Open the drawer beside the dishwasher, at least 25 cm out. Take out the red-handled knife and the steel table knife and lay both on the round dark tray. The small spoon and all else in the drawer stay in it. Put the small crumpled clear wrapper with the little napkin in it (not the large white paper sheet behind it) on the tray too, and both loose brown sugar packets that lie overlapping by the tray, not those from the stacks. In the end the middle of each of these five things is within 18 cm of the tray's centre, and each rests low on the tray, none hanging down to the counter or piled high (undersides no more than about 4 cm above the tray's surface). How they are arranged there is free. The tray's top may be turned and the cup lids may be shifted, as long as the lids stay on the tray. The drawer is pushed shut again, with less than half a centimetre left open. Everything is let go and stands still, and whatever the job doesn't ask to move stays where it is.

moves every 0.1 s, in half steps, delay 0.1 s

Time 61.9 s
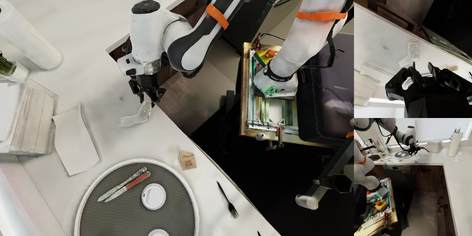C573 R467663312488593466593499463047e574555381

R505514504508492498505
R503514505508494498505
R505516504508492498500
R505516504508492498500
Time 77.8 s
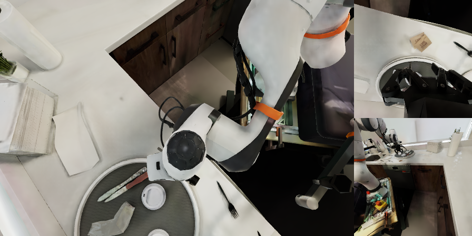C573 R499666248497599490580497440070e570558343

R536512555511514498511
R531510551511514498500
R526508547509512499500
R521504539507512500500
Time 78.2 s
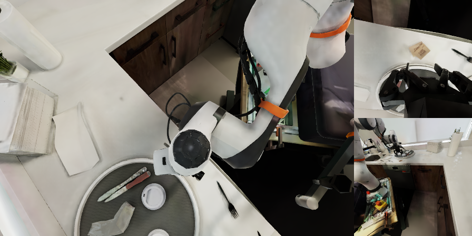C573 R504669254500600496578497438082e573556343

R517504536505510501505
R516504535505510501505
R516504535505510501505
R516504535505510501500
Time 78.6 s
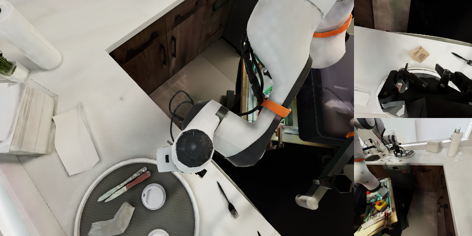C573 R506670256501600498577498437087e574556344

R513502529505510501500
R508498525504510502500
R505496523504510502500
R503496520502508503500
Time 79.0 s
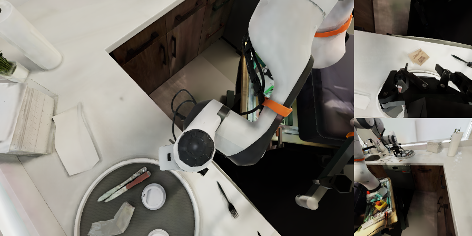C573 R507671258502600499577498436087e574555344

R503496520502508503500
R504496518502508503500
R502496515502506503500
R502498511
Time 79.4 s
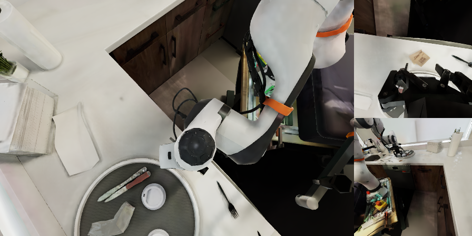C573 R508671260501600500575499434087e575554344

R500498504
hold
R498502497
R496504493
